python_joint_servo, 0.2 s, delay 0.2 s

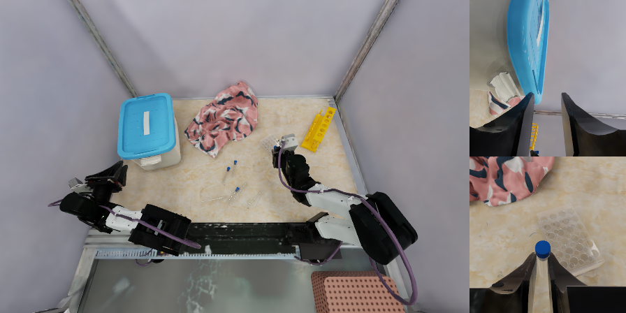R joints 29 69 16 41 15 3, 322 -173 129, 95 24 -22, 24 -97 -1, 11. L joints 74 47 14 24 71 -81, 216 423 215, 100 4 -7, 7 -1 100, 28. Camera -108 -23 859, 48 3 -87, 0 -100 -3
right.servo_j([0.515, 1.210, 0.275, 0.722, 0.257, 0.050])
right.gripper.move(0.011)
left.servo_j([1.294, 0.824, 0.238, 0.423, 1.245, -1.414])
left.gripper.move(0.028)

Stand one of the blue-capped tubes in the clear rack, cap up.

right.servo_j([0.491, 1.206, 0.277, 0.775, 0.233, 0.031])
right.gripper.move(0.000)
left.gripper.move(0.029)
